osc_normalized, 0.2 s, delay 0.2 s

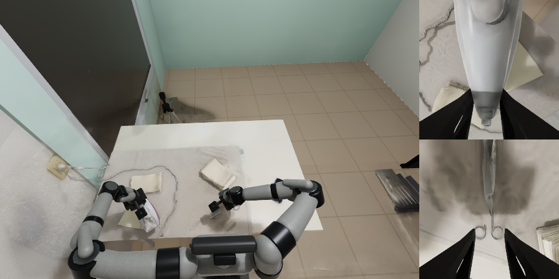R 274 -56 65, -2 0 -100, 88 47 -1, 38. L 263 397 147, -1 -2 -100, -56 83 -1, 32. Camera -100 25 1129, 62 0 -79, -3 -100 -3

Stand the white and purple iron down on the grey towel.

[0.000, 0.000, 0.000, 0.000, 0.000, 0.000, 0.14, 0.032, -0.166, 0.005, -0.007, -0.006, -0.139, 0.59]
